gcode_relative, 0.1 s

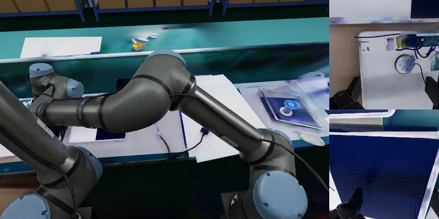R 392 452 15, -29 22 -93, 5 -97 -25, 88. L 394 616 16, 1 -20 -98, 6 -98 20, 87. Camera -120 -7 727, 65 -6 -75, -10 -100 0

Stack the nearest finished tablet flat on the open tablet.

T1 G91 G1 X-0.1 Y-0.9 Z4.6 A0.0 B0.0 C0.0 S87.6
T2 G91 G1 X-0.2 Y-1.1 Z4.8 A0.0 B0.0 C0.0 S87.6
